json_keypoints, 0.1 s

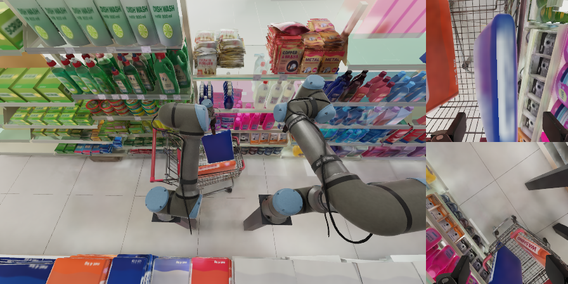R 400 -370 -49, -1 0 -100, -83 56 1, 88. L 634 56 -427, -3 -12 -99, 99 13 -4, 87. Camera -178 13 740, 51 4 -86, 2 -100 -3
{"right": {"points": [401.4, -370.6, 70.8, 444.5, -400.7, -49.7, 355.5, -340.2, -48.7]}, "left": {"points": [637.0, 70.9, -307.9, 687.0, 62.8, -429.1, 581.0, 49.3, -424.8]}}

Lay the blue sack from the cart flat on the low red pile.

{"right": {"points": [401.4, -370.7, 70.9, 444.5, -400.7, -49.7, 355.5, -340.2, -48.5]}, "left": {"points": [636.9, 68.5, -320.5, 686.9, 60.3, -441.8, 580.4, 46.8, -437.2]}}
